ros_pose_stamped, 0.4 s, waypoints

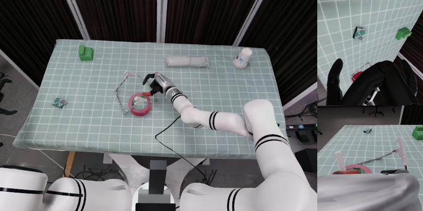R 469 79 93, -10 92 -39, 100 9 -3, 43, tips -16 92 125, -26 128 146, -26 81 88, -40 81 72, -64 78 78. L 335 569 194, 54 -40 -74, 84 14 53, 102, tips 34 72 136, 45 161 138, 40 80 82, 53 81 64, 67 81 50. Camera 5 5 865, 44 1 -90, 5 -100 2
right_pose: {position: {x: 0.4692, y: 0.0788, z: 0.0934}, orientation: {x: -0.567, y: -0.611, z: -0.362, w: 0.417}}
right_gripper: {position: 0.0430}
right_thumb: {thumb_x: -0.0163, thumb_y: 0.0924, thumb_z: 0.1245}
right_index: {index_x: -0.0258, index_y: 0.1281, index_z: 0.1463}
right_middle: {middle_x: -0.0262, middle_y: 0.0806, middle_z: 0.0884}
right_ring: {ring_x: -0.0398, ring_y: 0.0808, ring_z: 0.0719}
right_little: {little_x: -0.0641, little_y: 0.0783, little_z: 0.0785}
left_pose: {position: {x: 0.3349, y: 0.5689, z: 0.1944}, orientation: {x: 0.655, y: 0.665, z: 0.049, w: 0.355}}
left_gripper: {position: 0.1020}
left_thumb: {thumb_x: 0.0340, thumb_y: 0.0718, thumb_z: 0.1364}
left_index: {index_x: 0.0451, index_y: 0.1614, index_z: 0.1385}
left_middle: {middle_x: 0.0398, middle_y: 0.0804, middle_z: 0.0817}
left_ring: {ring_x: 0.0534, ring_y: 0.0814, ring_z: 0.0641}
left_little: {little_x: 0.0672, little_y: 0.0808, little_z: 0.0496}

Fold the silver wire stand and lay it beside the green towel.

right_pose: {position: {x: 0.4461, y: 0.0492, z: 0.0984}, orientation: {x: -0.473, y: -0.677, z: -0.319, w: 0.465}}
right_gripper: {position: 0.0416}
